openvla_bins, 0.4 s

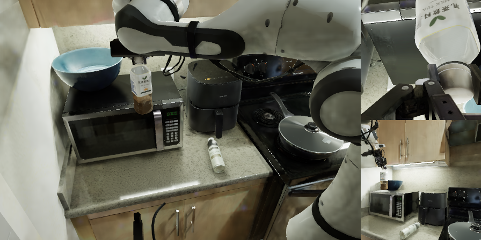R -131 -192 779, -7 38 92, -99 7 -10, 32. Camera 770, 0 -81 -59

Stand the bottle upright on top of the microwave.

136 91 177 128 133 131 0
